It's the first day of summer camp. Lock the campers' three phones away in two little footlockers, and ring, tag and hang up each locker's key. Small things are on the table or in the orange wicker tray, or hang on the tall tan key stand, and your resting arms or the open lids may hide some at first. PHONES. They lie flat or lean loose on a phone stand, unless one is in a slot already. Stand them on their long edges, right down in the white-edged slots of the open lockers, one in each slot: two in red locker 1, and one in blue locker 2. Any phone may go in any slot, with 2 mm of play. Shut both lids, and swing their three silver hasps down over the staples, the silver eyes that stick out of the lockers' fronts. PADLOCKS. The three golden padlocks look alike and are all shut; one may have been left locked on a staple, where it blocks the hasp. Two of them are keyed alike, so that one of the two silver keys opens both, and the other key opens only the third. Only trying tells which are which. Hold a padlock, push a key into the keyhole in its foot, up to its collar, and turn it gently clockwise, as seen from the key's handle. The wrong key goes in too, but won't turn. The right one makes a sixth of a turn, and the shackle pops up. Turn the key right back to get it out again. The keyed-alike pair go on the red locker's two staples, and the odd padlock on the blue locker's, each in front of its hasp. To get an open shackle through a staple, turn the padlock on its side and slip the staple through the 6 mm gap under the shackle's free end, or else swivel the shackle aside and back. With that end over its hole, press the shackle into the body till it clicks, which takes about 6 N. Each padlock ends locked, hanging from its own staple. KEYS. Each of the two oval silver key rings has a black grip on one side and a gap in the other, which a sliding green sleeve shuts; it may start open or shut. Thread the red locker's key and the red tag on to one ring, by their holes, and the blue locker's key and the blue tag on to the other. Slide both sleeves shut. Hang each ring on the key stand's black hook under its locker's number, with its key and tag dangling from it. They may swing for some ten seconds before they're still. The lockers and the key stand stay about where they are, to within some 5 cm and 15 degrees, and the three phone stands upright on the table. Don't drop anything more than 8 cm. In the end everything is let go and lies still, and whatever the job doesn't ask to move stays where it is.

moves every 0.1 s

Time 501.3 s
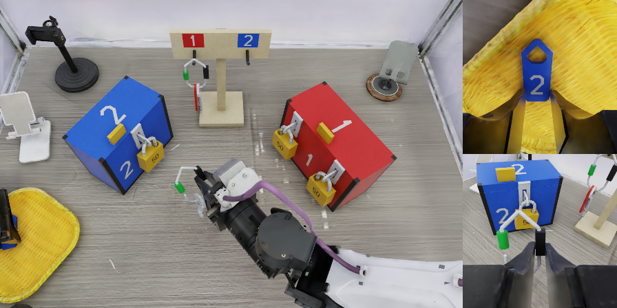C561 R489632314437502578578491563010 L388676298493596526596499530029

L500502499499501500472
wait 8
R503498507500498501491 L500496498
R506496513500497502490 L500491497
R506495526500494504491 L504481496
R505494535500492505491 L507471495499502499490
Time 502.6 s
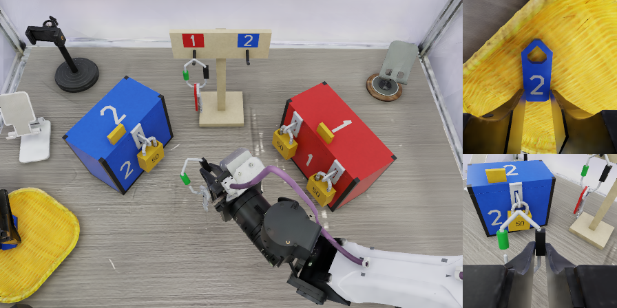C561 R492633319438502578578492562010 L388676297494597524596499530029

R500493531500490506491 L508468495
R490494530501487507491 L515465497501505499490
R483494529502485508491 L524467496500507498490
R480494533503485509490 L533468493499509497490
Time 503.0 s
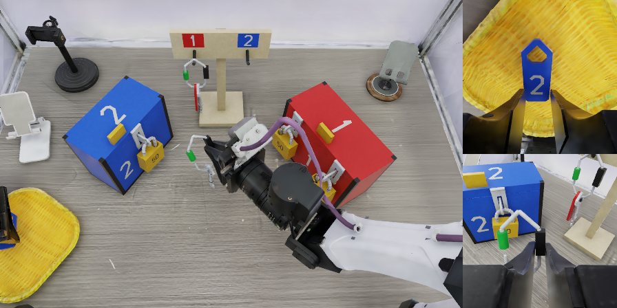C561 R492635332433502574574495567010 L392669296495597524597499525029

R480493531504487509491 L539469493500510495490
R479489525504487509491 L543470493500511494490
R478486520505488509491 L547472492500511493490
R483485512505490508491 L536477494500508494490
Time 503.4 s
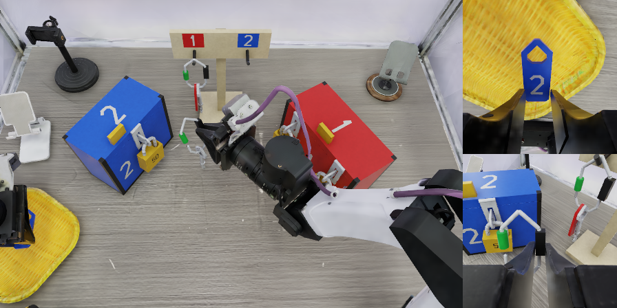C561 R487636342427499569569498572010 L404663295501597524599496512029

R486486503504493507490 L537478494500509493490
R486489494503494505491 L539477494500510493490
R485488492503495505491 L545475495500512492490
R486489492503496504491 L550473497500515491490
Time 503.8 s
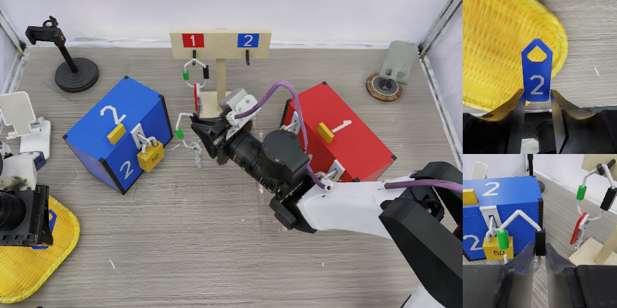C561 R485635343426496567567499574010 L413660294507597522600492502029

R486491489502496504491 L550474498500515490490
R488492488502497504491 L545476498499513490490
R491492491502497504491 L545476501499514490490
R494492495502498503491 L545476505499514490490
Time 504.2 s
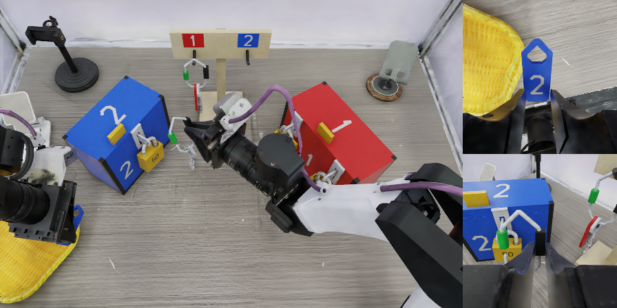C561 R482635341424495565565499576010 L428654295518596519597485483029

R496493497502499503491 L542477507499514490490
R497494497501499503491 L542476510499514490490
R497494497501499503491 L540475513498513490490
R497494497501499503490 L541473516499514491490
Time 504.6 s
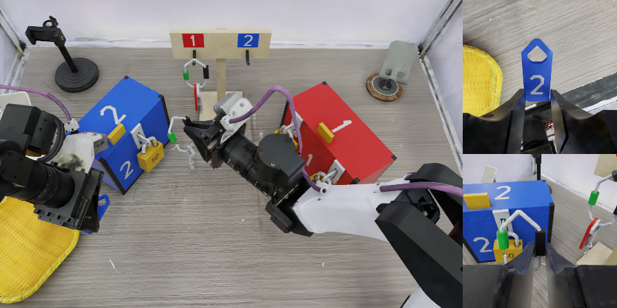C561 R482634340424494565565499576010 L439650300527595515592479468029

R497496497 L542472519499514491490
R498498498 L540472519499513491490
L538471520498512491490
L527476512498509493490
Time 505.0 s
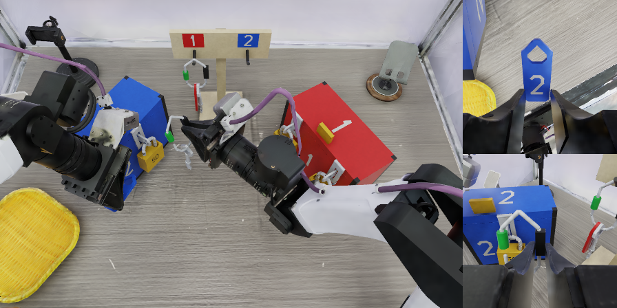C561 R481633340424492564564500577010 L451645309534594511586474457029

L524477509498508493490
L521478506498508494490
L522477508499508494490
L521479508499508495490
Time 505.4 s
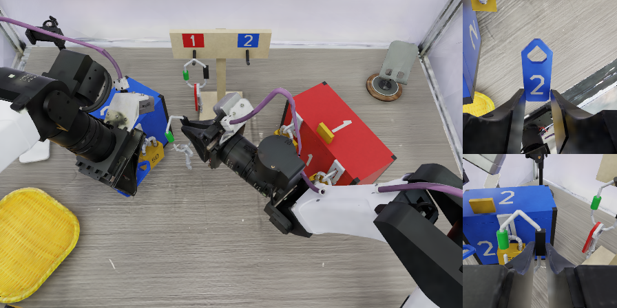C561 R481633340424492564564500577010 L456641314537593508584471454029

L517481504499507495490
L513483501499506496490
L511484499499506496490
L510484499499506496490
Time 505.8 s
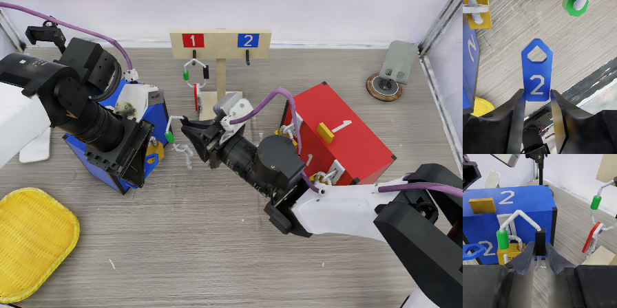C561 R481633340424492564564500577010 L459639317538592507582470451029

L510484499499506496490
L510484500500506496490
L510484499500505496490
L509485498500505496490
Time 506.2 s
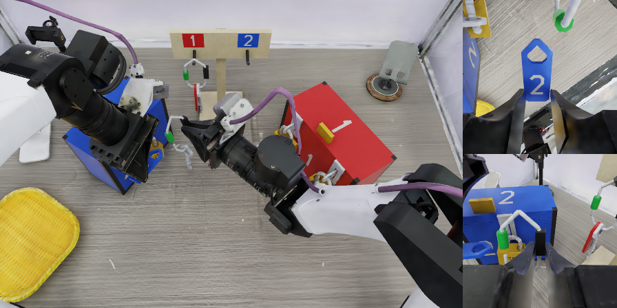C561 R481633340424492564564500577010 L461638319539592506580469449029

L507486496499504496490
L506488495499504497490
L505488494499504497490
L505488494500504497490
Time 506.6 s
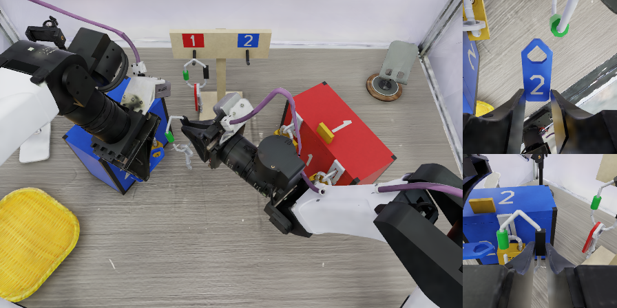C561 R481633340424492564564500577010 L462638319540592505580468449029

L505488494500504497490
L504489495500503497490
L502492496500502498490
L501495497
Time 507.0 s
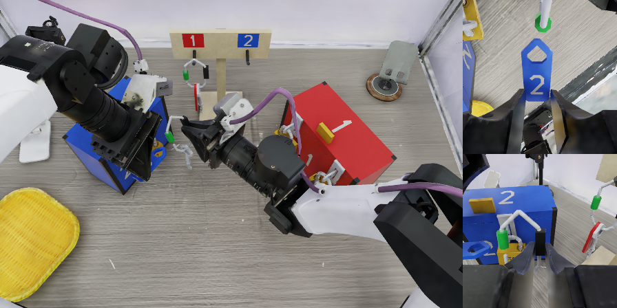C561 R481633340424492564564500577010 L463635318542591503578466447029

L500497498
L500498500
L500498500
L500498501
L500498501
L500498501
L500498501
hold
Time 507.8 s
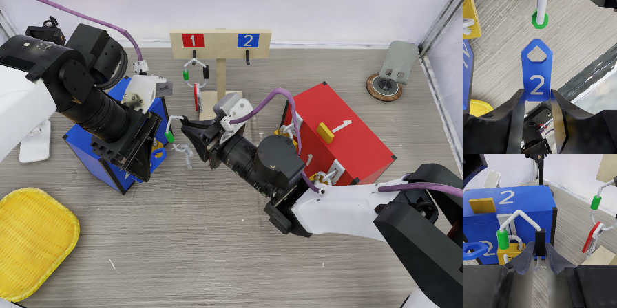C561 R481633340424492564564500577010 L463635317542591503577466447029

hold
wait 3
L502501503
L504502505
L504502505
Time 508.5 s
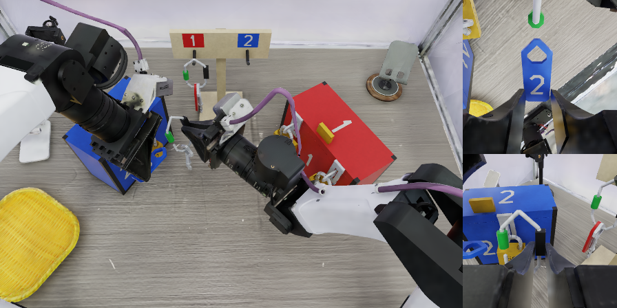C561 R481633340424492564564500577010 L463634318542591503577466446029

L503503505
L501504504
L500505504
L500505504
L500505504
L500505504
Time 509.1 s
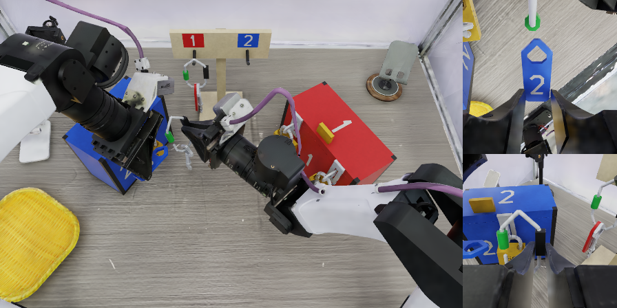C561 R481633340424492564564500577010 L464634318543590504577466445029

L500504503
L500504502
L500503501
hold
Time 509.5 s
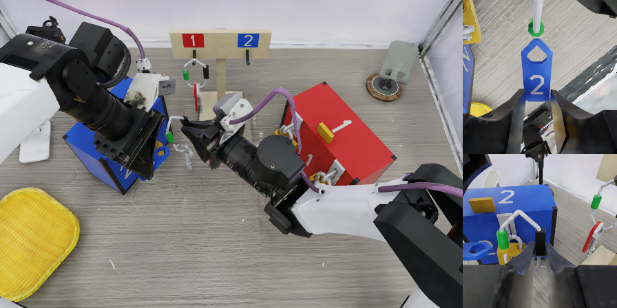C561 R481633340424492564564500577010 L464635319542591503577466446029

hold
hold
hold
L499501500
L499501501
L499502501
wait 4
R498500498
R497500496500499500491
R495500494
R493500492500498500491
R494500493
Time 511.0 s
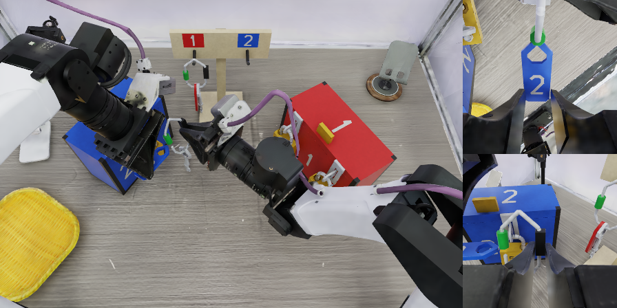C561 R480633339423492563563500577010 L464635319542591504577466446029

R494499493500498500491
R494499494
R495499495500498500491
R494499494
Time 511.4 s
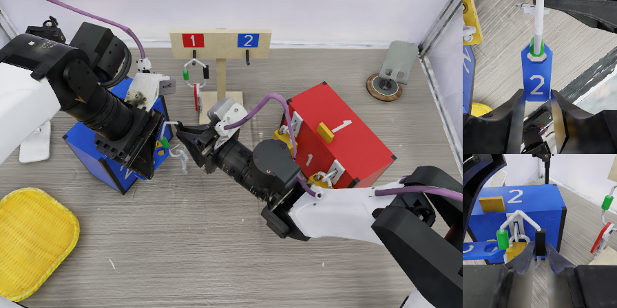C561 R479633337422492562562500578010 L464635319542591504577466446029

R494499493500498500491
R494499493
R493499493500497500491
R494499493
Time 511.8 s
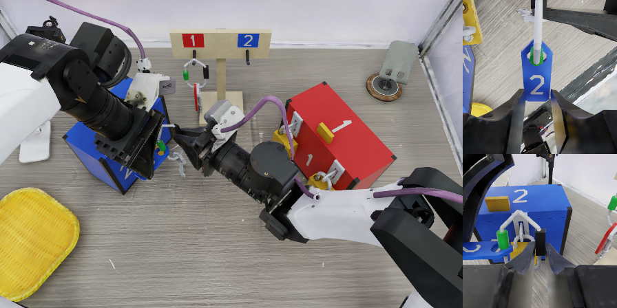C561 R477633336421493561561500579010 L464635319542591504577466446029

R495499495
R496499495
R497499497
R498499498
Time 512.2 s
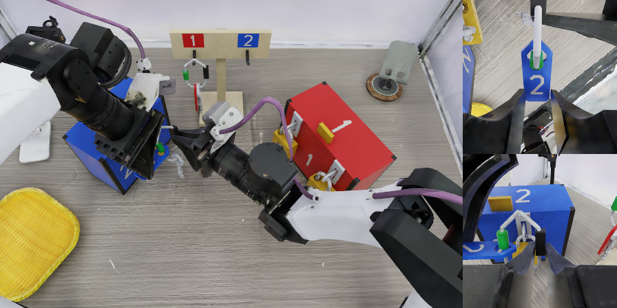C561 R477633335421493560561500580010 L464635319542591504577466446029

R498499498
R498499498
R498499498
R498499498
R499498499
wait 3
R499498500
R500498500
R500498500
R500498500
R499498500
R500498500
R500498500
R500498500
R500498500
R500498500
R500498500
R500498500
hold
L501502500502500498490
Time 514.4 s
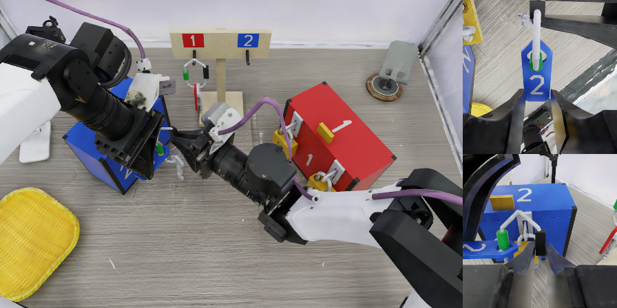C561 R476634334420493560560500580010 L464636319542591504577466446029

L501504499503500498490
L502505499505500496490
L503501500508500495490
L504495502509500494490
